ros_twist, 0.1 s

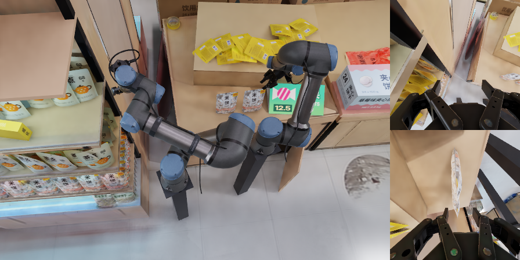R 393 -508 885, 6 68 -73, -94 28 18, 55. L 366 341 1340, 47 1 -88, 4 -100 0, 87. Camera -491 361 2463, 42 -18 -89, -39 -92 0

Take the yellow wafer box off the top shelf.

right_twist: {linear: {x: 0.001, y: -0.005, z: 0.013}, angular: {x: 0.00, y: 0.00, z: 0.00}}
right_gripper: {position: 0.056}
left_twist: {linear: {x: 0.000, y: 0.000, z: 0.000}, angular: {x: 0.00, y: 0.00, z: 0.00}}
left_gripper: {position: 0.088}
